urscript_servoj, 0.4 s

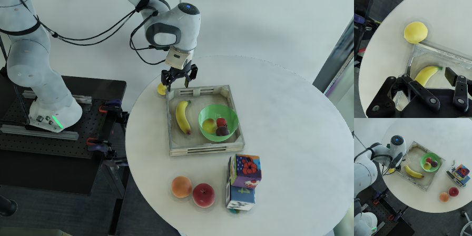R joints 18 7 -4 -133 -1 135 77, 476 109 98, -11 -4 -99, 87 48 -11, 75. Camera 558 -606 872, -7 58 -81, 99 11 0
servoj([0.3092, 0.1269, -0.0765, -2.3285, -0.0251, 2.3565, 1.3460])
rq_move(39)

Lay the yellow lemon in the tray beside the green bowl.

servoj([0.3733, 0.0044, -0.0065, -2.6089, -0.0239, 2.6281, 1.1880])
rq_move(20)
